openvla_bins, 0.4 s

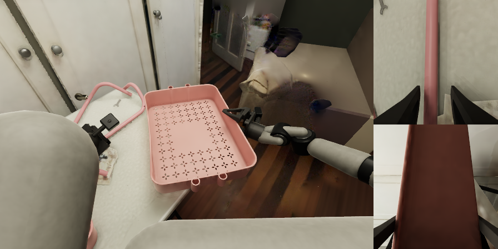R 136 -18 664, -83 -37 41, 3 71 70, 74. L -301 53 667, 1 -1 100, 70 71 0, 35. Base. Camera 530, -2 -71 -71

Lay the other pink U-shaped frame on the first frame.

129 142 142 126 131 125 92 125 118 88 126 127 128 103 128 128 128
